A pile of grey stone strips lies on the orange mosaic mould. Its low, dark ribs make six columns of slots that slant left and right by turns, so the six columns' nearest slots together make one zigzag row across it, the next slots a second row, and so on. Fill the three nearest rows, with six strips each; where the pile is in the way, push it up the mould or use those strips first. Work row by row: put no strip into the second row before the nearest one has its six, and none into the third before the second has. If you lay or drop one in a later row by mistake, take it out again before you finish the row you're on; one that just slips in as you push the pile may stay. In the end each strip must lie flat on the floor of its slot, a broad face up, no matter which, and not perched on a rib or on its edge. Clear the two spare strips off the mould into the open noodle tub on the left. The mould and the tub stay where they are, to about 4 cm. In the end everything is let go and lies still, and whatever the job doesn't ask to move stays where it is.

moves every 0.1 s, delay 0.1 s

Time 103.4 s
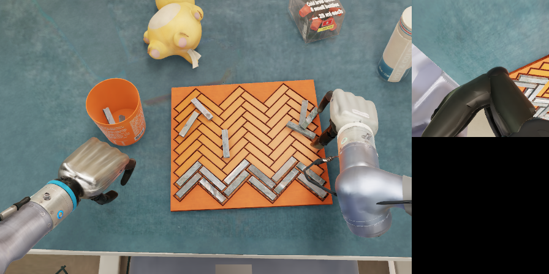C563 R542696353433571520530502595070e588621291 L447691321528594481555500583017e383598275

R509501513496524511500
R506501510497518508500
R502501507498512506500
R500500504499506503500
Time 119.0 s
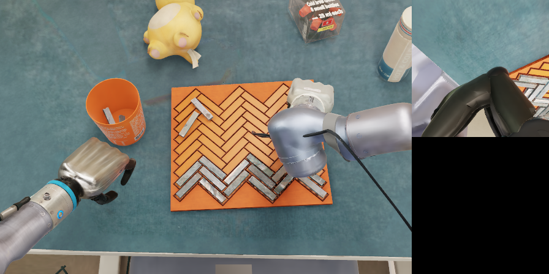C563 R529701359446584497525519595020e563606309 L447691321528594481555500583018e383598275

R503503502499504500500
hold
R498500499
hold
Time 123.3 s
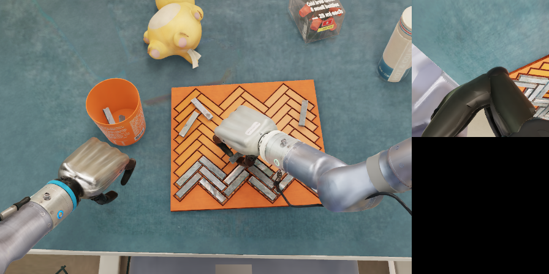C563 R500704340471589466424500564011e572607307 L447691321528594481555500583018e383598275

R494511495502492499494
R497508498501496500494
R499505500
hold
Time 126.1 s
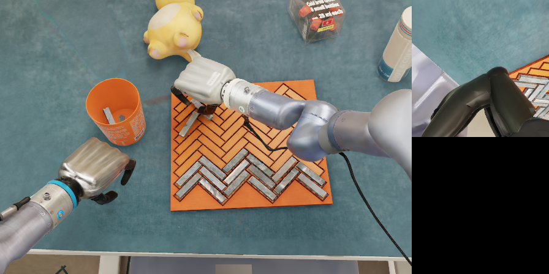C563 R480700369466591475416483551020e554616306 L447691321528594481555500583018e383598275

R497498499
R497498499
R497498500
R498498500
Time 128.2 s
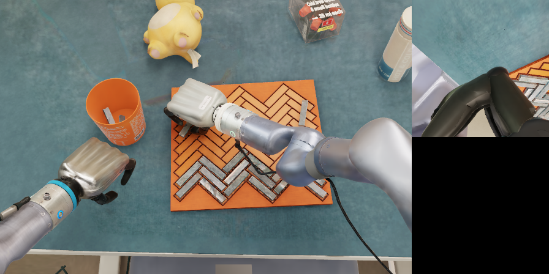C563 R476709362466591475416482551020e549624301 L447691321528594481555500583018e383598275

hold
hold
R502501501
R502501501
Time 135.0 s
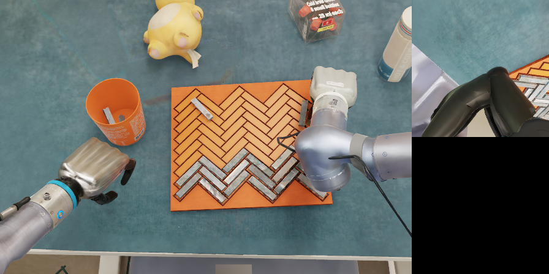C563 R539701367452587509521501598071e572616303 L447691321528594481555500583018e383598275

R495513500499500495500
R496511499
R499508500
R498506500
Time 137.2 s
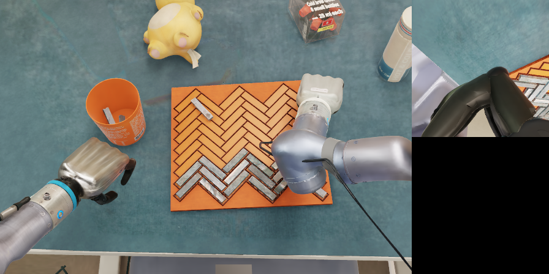C563 R536706366458590507520502598061e565618303 L447691321528594481555500583018e383598275

R503481488501483500490
R506487481501477499490
R505490479502474500490
R505495476501473500490
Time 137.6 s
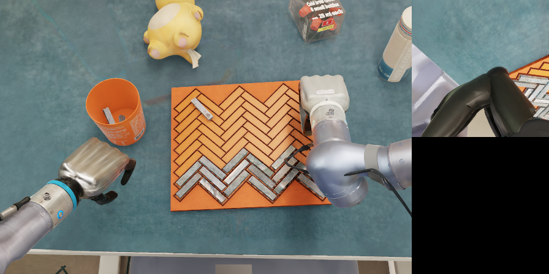C563 R536700359457590496493502600061e578611303 L447691321528594481555500583018e383598275

R505497476501472499490
R504501475501472499490
R504504475501472499490
R503507476501473499490
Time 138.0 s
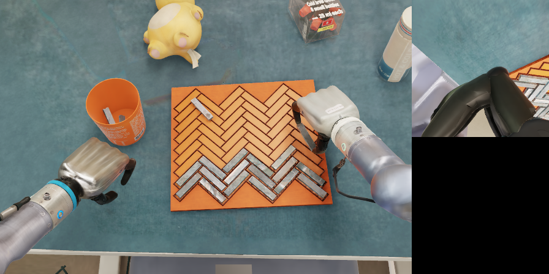C563 R536699349461590480455500589061e592605297 L447691321528594481555500583018e383598275

R504509479502475499490
R504512484501481499490
R504513489501486498490
R502510495502493498490
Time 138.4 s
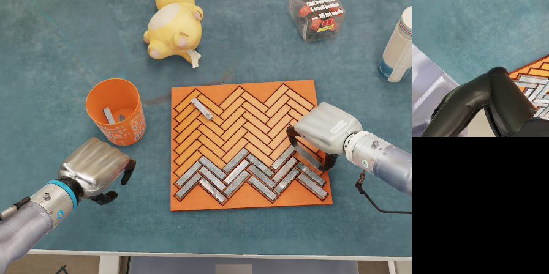C563 R537703341468590470431500572061e599604292 L447691321528594481555500583018e383598275

R500508497501496499490
R499504499
hold
hold
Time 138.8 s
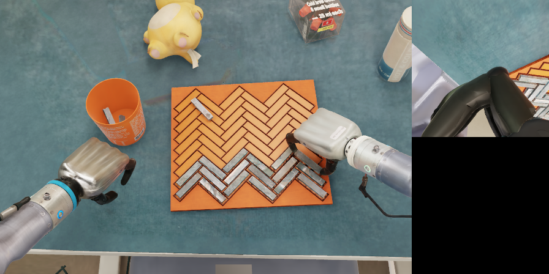C563 R537706340470590469427500569061e598606291 L447691321528594481555500583018e383598275

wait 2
R501499501
R501499502500499500490
R502499502
R502499502
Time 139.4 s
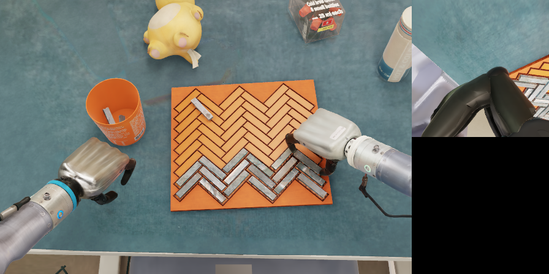C563 R537706340470590468427500568061e598606291 L447691321528594481555500583018e383598275

hold
hold
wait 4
R500500500500500500521
R500500500500500500521
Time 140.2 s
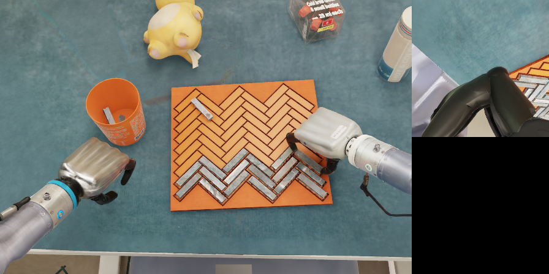C563 R537706340471590469427500568061e598605291 L447691321528594481555500583019e383598275

R500500500500500500511
R500500500500500500505
hold
hold
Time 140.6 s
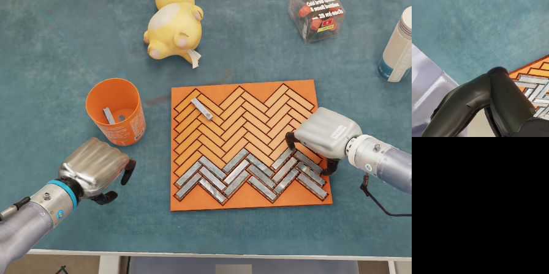C563 R537706340471590469427500568070e599605291 L447691321528594481555500583019e383598275

hold
R500492500 L505494506500495498540
R500483499 L509488513500491497540
R510473495501502500500 L520486527501483494536
R521467491501504499500 L526489537502475492522
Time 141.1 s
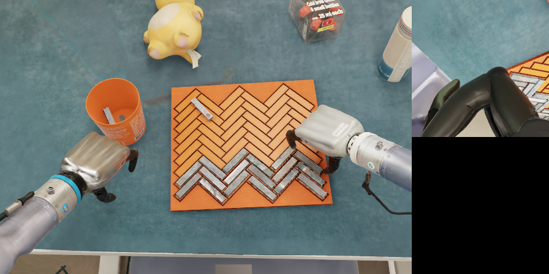C563 R538701339471591469426500568070e600601290 L449689325532593484546499589057e385601277

R538473486502507498500 L532493540501472490511
R548480481503509497500 L533496541501471489500
R549490478502509497500 L532498542502471490500
R543494481502508498500 L531501541501471490500
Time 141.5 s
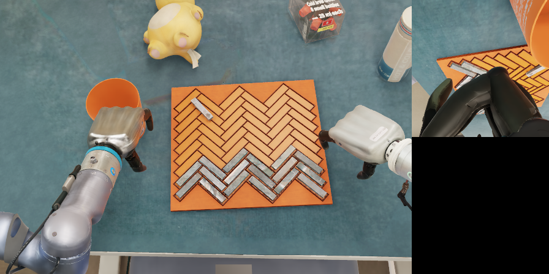C563 R552691332472592474433500574070e608591283 L460686341546589502507494600071e400622287

R534497484502506498500 L531504541501471490500
R528499486502505498500 L531505541501471490500
R518500491501504499500 L531509539500472491500e574506526
R512501494 L530513538500473491500e575493526
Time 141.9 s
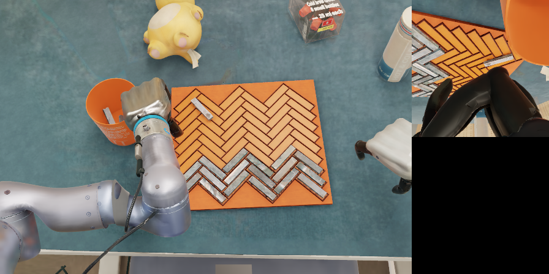C563 R565690326473594479439500579070e613588274 L473688359553581525464495593071e428635294

R505499497 L525515532501479494500
R503500499 L520519524500483496500
L512518513499490498500
L507513506500497499500
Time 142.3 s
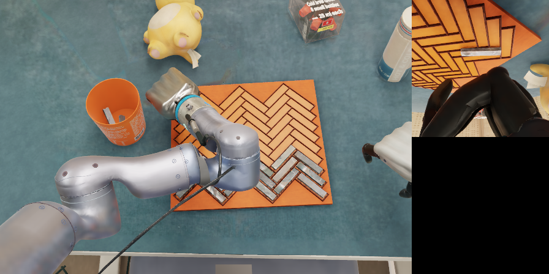C563 R567690325472594479440500580070e613588273 L481694370551576540439499579071e452632300

L502508502
L501503500
hold
hold
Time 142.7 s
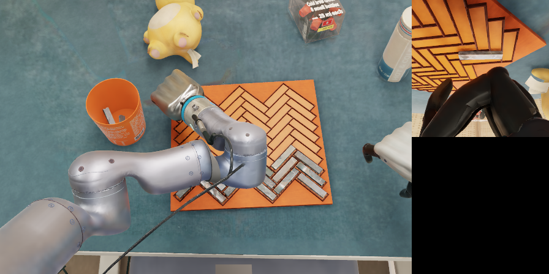C563 R568690325472594479440500580070e613588273 L483698371550576542437499578071e457630301

hold
L501507500
L501514500
L500516500
L500515500
L500513500e513491503
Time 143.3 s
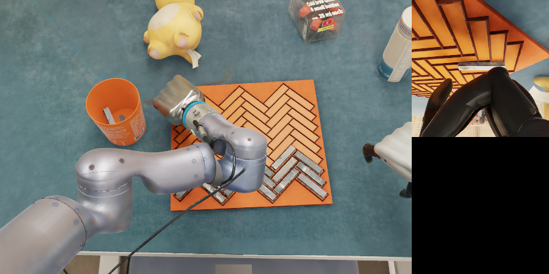C563 R568691324472594479440500580071e613588273 L483703371550576542436500577071e459629301

L501511500e514491503
L500506502
L500504502
L500502501500500501490
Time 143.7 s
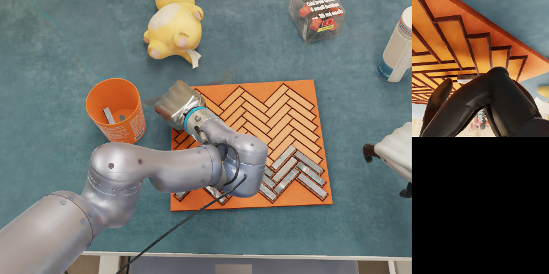C563 R568691324472594479440500580071e613588273 L483707371550576542437499577071e463626302

L501501500500500501490
hold
hold
hold
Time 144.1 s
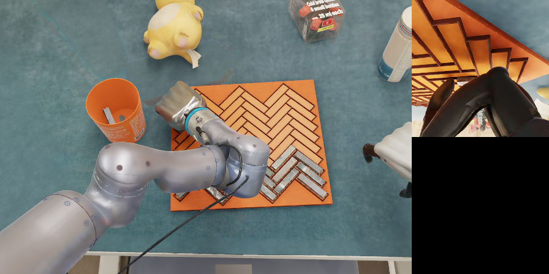C563 R568691324472594479440500580071e613588273 L483708371549576542437499577066e465626302

hold
L500500500500500500479
L500500500500500500479
L500500500500500500487
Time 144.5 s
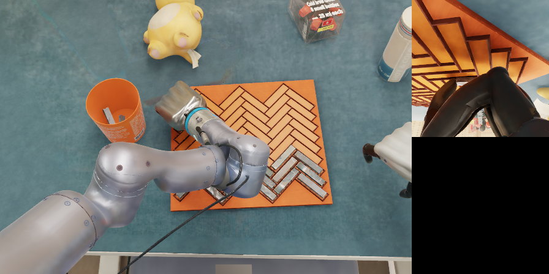C563 R568691324472594479440500580071e613588273 L483708371549576542437499577060e464625302

L500500500500500500487
L500500500500500500487
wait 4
L500490500
L500481499500501500490
L496475495500509500490
L494474489500517500490
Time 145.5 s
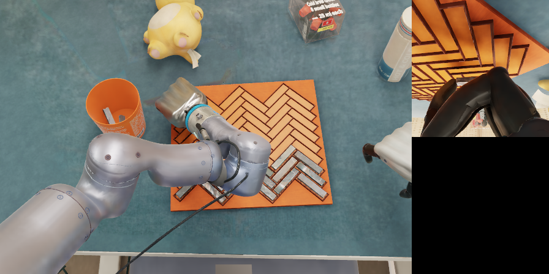C563 R568691325472594479440500580071e613588273 L484703370552576540440499580060e459623305

L490479483500523500490
L490484480500527500490e441475513
L490491478499529500490e445473508
L491494478500529500490
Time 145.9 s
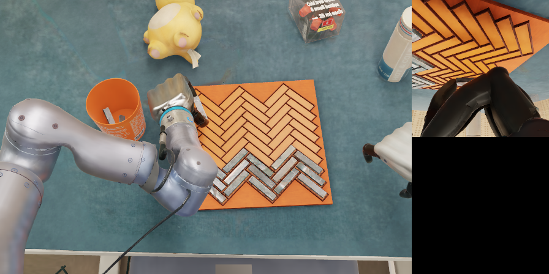C563 R568691325472594479440500580071e613588273 L482695363563575519471500596060e437615312

L491498478500528500490
L491501477499529500490
L491504478499529500490
L490506478500529501490
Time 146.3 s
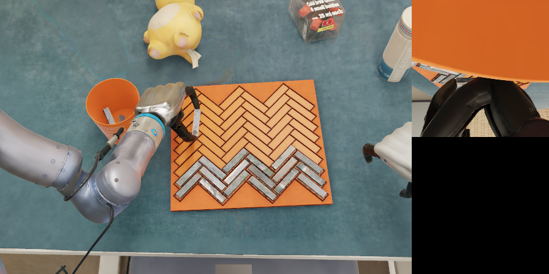C563 R568691325472594479440500580071e613588273 L481693356566575495508500600060e420606312

L490510477500529501490
L490513478500529501490
L490519480500526501490
L490523483500523502490
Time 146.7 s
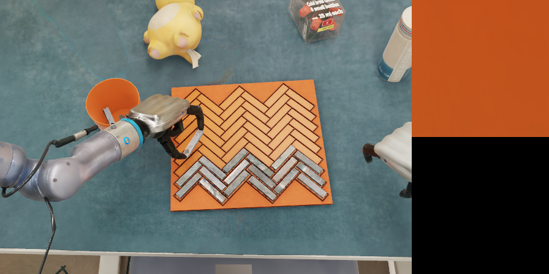C563 R568691325472594479440500580071e613588273 L478697345558573465552499585060e407601306

L492522489501515502490
L494520494502509502490
L498515497501505501490
L499511499501503501490
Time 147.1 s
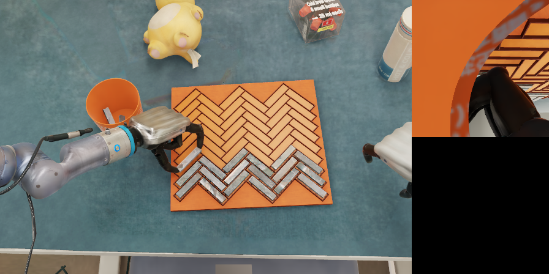C563 R568691325472594479440500580071e613588273 L476705341550574455567500574060e405606303

L501504500
hold
hold
hold
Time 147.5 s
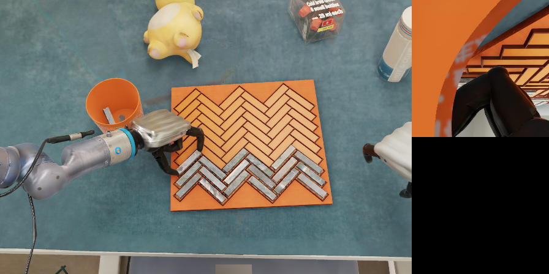C563 R568691325472594479440500580071e613588273 L476707341549574454569500573060e406607303

L500500500500500500521
L500500500500500500521
L500500500500500500510
hold
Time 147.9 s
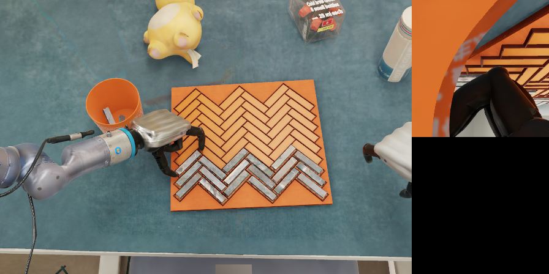C563 R568691325472594479440500580071e613588273 L476707341549574454569500573070e406607303

hold
hold
L500491500
L500482500
L490471495502498503500
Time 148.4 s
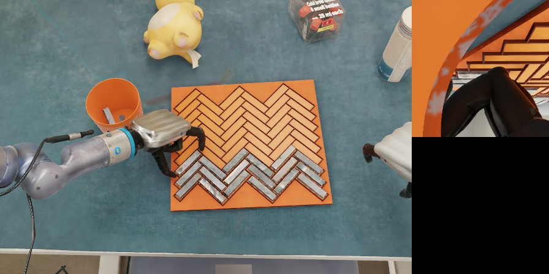C563 R568691325472594479440500580071e613588273 L476705341549574454569500572070e404605303

L481464487504496506500
L468470475505492508500
L460477469508491511500
L458488466506490511500
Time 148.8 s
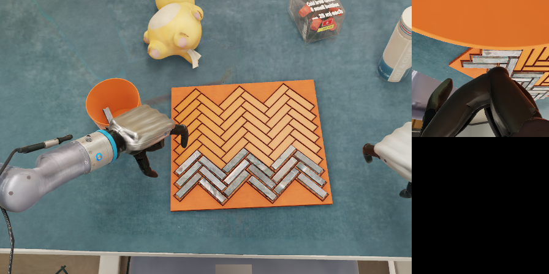C563 R568691325472594479440500580071e613588273 L466693335541584465566500575070e396594298

L462493470506490510500
L468498475506492508500
L474500479504494506500
L483501486503496505500
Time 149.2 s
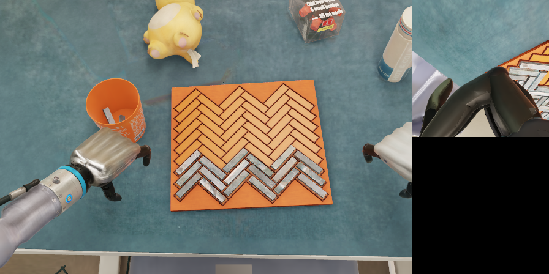C563 R568691325472594479440500580071e613588273 L451690324531592478557500582070e390593291

L490501491502497503500
L496500495
L498500498
hold
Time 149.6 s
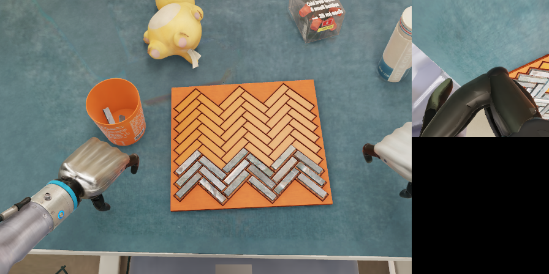C563 R568691325472594479440500580071e613588273 L447691321529594481555500584070e388595287

hold
hold
hold
hold
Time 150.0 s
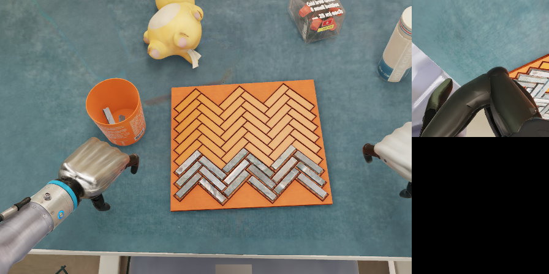C563 R568691325472594479440500580071e613588273 L447691321529594481555500584071e388595287

hold
hold
hold
hold
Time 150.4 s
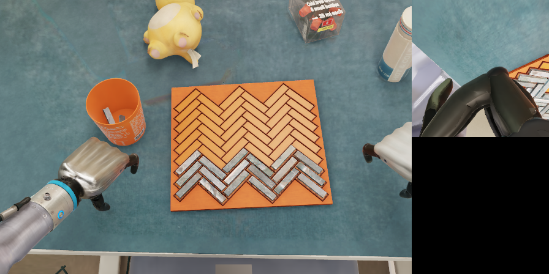C563 R568691325472594479440500580071e613588273 L447691321529594481555500584071e388595287

hold
hold
hold
hold
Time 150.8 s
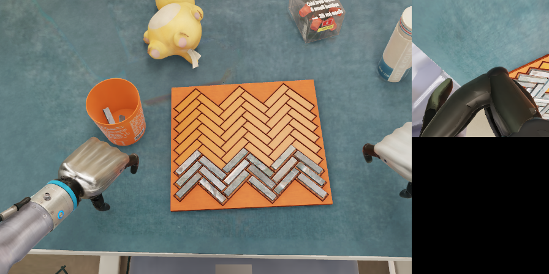C563 R568691325472594479440500580071e613588273 L447691321529594481555500584071e388595287

done
